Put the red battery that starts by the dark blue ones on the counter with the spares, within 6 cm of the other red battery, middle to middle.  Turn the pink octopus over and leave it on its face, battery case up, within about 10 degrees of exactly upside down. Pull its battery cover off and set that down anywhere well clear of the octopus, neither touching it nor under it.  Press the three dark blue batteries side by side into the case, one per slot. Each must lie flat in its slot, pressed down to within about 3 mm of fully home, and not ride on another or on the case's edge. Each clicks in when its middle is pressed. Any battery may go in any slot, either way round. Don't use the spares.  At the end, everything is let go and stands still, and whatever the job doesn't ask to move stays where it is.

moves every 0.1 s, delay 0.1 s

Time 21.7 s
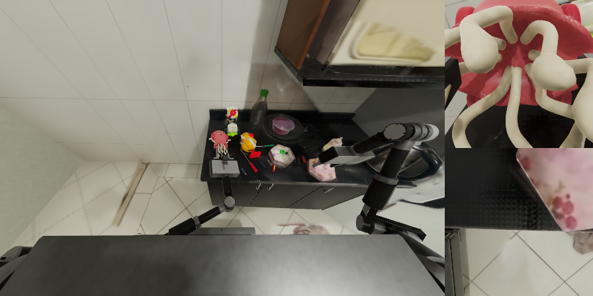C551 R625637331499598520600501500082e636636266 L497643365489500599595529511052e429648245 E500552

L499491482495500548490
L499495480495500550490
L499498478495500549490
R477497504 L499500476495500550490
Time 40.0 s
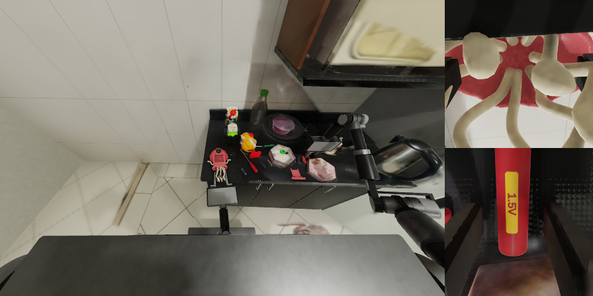C552 R637669366500600501600500500026e647626284 L495664336490493599400500490052e425655221 E500552

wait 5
R500479500
R500459500
R481459499502495500500
R462468495503491501500
R447484493503489501500
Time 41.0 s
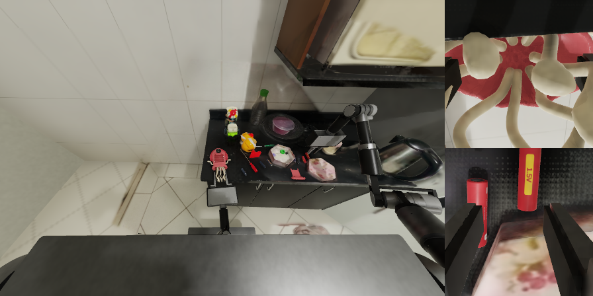C552 R632656365500600501600500505026e646623288 L495664336490493599400500490052e425655221 E500552

R441496491503488501500
R438500489503487501500
R438500489503486501500
R438500489503486501500
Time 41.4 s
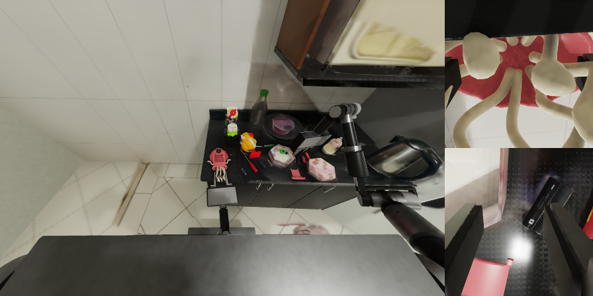C552 R607653361498600506597501523026e637628290 L495664336490493599400500490052e425655221 E500552

R438500489503487501500
R438500489503487501500
R438500489503487501500
R443501490503489501500e466509505
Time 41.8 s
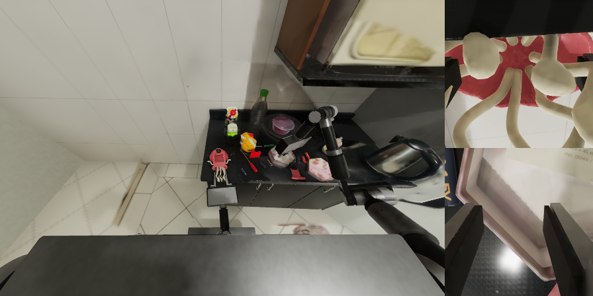C552 R581653356495599509591501542026e626632292 L495664336490493599400500490052e425655221 E500552

R449502491502491501500e467508504
R461503493501495500500
R472504495
R486502497
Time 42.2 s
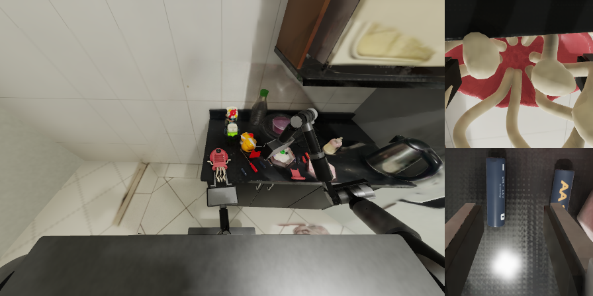C552 R563655353494599511586500551026e615635293 L495664336490493599400500490052e425655221 E500552

R496500499
hold
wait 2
R502513499493502497500
R503527497487504494500
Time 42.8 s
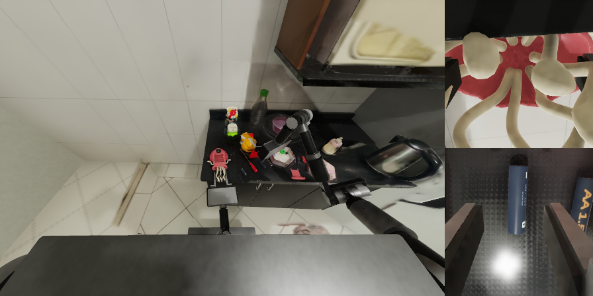C552 R560656352495599509586500551026e612635293 L495664336490493599400500490052e425655221 E500552

R501530498491503496500
R499529499
R500520499
R501511499
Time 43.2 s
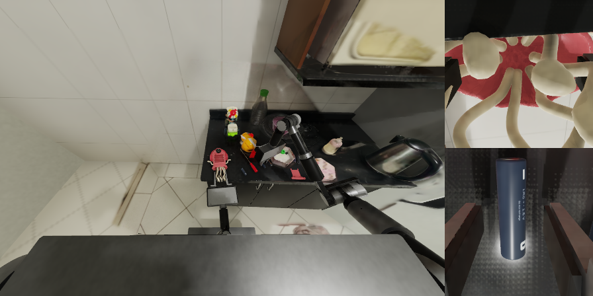C552 R560667352499600500588501547026e610636293 L495664336490493599400500490052e425655221 E500552

R500504500
hold
hold
hold
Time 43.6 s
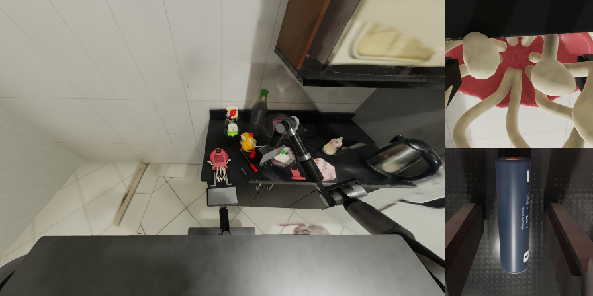C552 R560669351499600500588501548026e610637292 L495664336490493599400500490052e425655221 E500552

R500500500500500500480
R500500500500500500480
R500500500500500500494
R500500500500500500495
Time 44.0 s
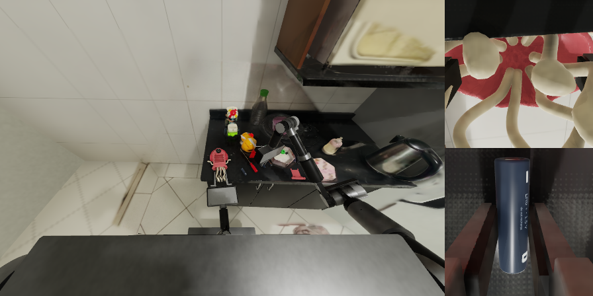C552 R560669351499600500588501548012e610636292 L495664336490493599400500490052e425655221 E500552

R500500500500500500494
R500477500
R500455500
R485447504505493498490
